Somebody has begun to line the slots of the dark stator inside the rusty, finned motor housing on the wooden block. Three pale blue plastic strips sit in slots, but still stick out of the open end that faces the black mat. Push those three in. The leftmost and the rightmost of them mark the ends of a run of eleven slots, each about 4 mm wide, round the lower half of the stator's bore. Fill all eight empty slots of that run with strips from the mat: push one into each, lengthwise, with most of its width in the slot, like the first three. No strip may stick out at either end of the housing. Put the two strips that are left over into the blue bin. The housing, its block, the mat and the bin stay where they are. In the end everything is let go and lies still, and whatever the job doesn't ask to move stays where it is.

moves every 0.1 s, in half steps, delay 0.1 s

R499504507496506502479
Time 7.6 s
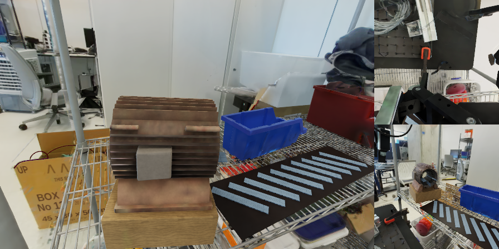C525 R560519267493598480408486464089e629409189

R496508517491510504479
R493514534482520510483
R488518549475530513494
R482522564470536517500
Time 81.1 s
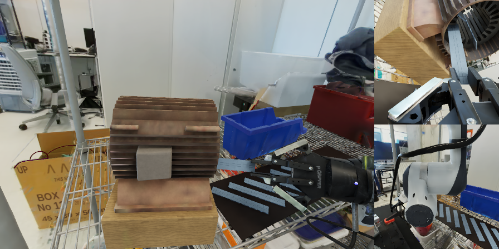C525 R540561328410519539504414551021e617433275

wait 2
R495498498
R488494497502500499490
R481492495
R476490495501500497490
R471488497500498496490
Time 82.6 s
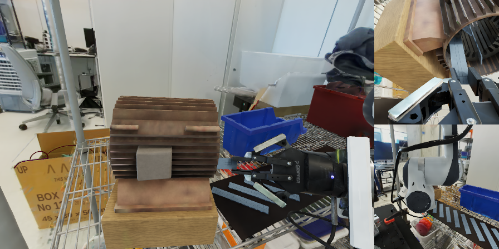C525 R529560328409522536499413550021e611432273

R470490500
R476490499498500496490
R478490501
R478490501498500496490
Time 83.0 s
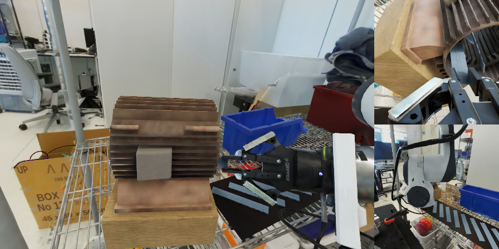C525 R524559328409523535497413550021e609432273

R478490499
R480492500
R487492499
R494492501
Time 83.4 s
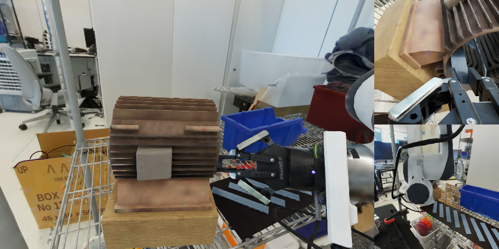C525 R521559328409524535496413549021e608432273

R497492499
R500492500
R500492500
R500492500
R500492500
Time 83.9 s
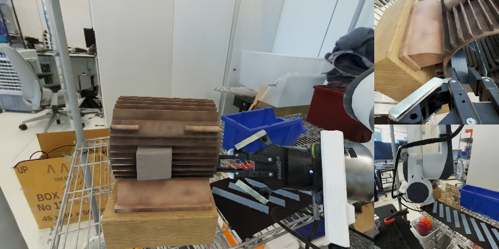C525 R520559328410525535495413550021e608432272

R502494499
R504496498
R504498498
R506500498
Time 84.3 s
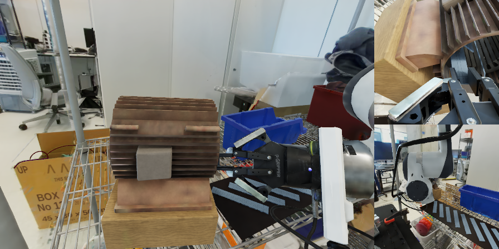C525 R520558328410525535495413550021e608431272

R504500498
hold
hold
hold
